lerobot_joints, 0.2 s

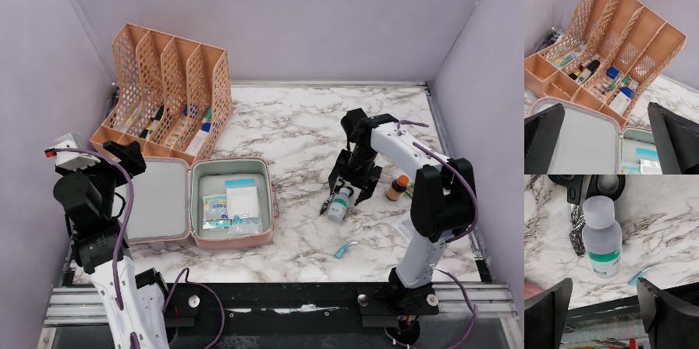R joints 16 105 78 -66 -1 43, 277 -193 84, -7 2 -100, -46 -89 2, 66. L joints 25 34 39 -8 19 -23, 267 361 310, 99 12 -6, 13 -91 40, 89. Camera -172 50 968, 50 -1 -87, -1 -100 1
{"right_j1.pos": 15.7, "right_j2.pos": 104.7, "right_j3.pos": 77.9, "right_j4.pos": -66.2, "right_j5.pos": -1.4, "right_j6.pos": 42.8, "right_grip.pos": 75, "left_j1.pos": 25.1, "left_j2.pos": 33.6, "left_j3.pos": 39.3, "left_j4.pos": -8.4, "left_j5.pos": 18.9, "left_j6.pos": -22.7, "left_grip.pos": 100}

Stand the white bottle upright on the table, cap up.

{"right_j1.pos": 12.6, "right_j2.pos": 113.9, "right_j3.pos": 83.9, "right_j4.pos": -73.5, "right_j5.pos": -9.8, "right_j6.pos": 37.1, "right_grip.pos": 75, "left_j1.pos": 25.1, "left_j2.pos": 33.6, "left_j3.pos": 39.3, "left_j4.pos": -8.4, "left_j5.pos": 18.9, "left_j6.pos": -22.7, "left_grip.pos": 100}
